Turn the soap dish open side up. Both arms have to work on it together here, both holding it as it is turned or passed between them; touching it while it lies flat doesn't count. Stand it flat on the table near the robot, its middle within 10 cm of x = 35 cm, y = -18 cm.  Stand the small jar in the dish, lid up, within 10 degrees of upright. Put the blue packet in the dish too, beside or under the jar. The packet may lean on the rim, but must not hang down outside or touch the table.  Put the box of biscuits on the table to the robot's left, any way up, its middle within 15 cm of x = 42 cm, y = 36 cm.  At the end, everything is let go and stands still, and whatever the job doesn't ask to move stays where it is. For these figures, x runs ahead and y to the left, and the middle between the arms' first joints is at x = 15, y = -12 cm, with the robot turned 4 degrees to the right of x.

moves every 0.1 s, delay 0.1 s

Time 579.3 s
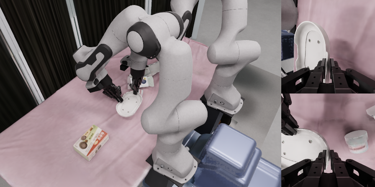C550 R493745456493597478542523588008e585626520 L473747444556578472430563535008e511616412

L495492501500500500520
L493484506500500500512
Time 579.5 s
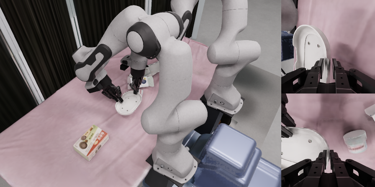C550 R493746457493597478543523587008e585626520 L472746443556578472430563534021e510616412

R509502506502493501493 L490474514503504499509
R518505518504488501493 L489471517506506498506
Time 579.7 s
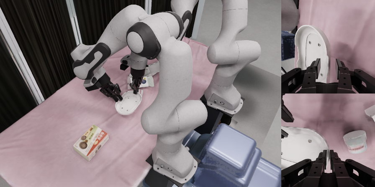C550 R493745457493597478541523589007e586626520 L470743444556578472431563536030e510615411

R532507534505482502493 L500487520512512497511
R538507541505477502493 L511503520517517496507
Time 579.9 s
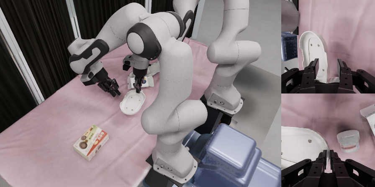C550 R498747462495598481530519593007e590625521 L468737448556579473435561544036e511615410

R544508543506476501493 L520515521518518496512
R543508543506475501493e547500509 L518514521519518496507
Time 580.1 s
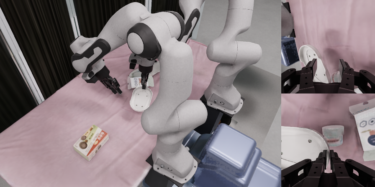C550 R507749471497599485513515598007e598625524 L470739452555580476444557560043e511614409

R543507543506474501493 L516510521519518497512
R543508543505474500493 L516511521519518497507
